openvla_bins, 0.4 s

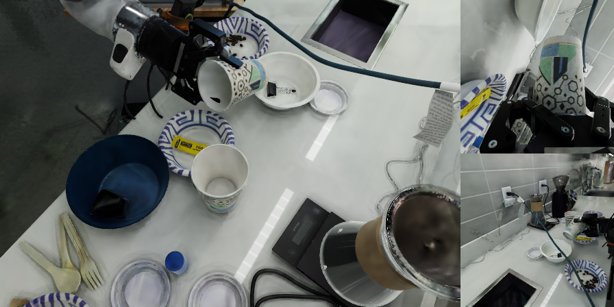R 1 -122 525, 85 52 -5, 36 -65 -67, 79. Camera 540, 0 -46 -89

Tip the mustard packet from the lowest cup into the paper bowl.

131 131 133 162 169 117 232
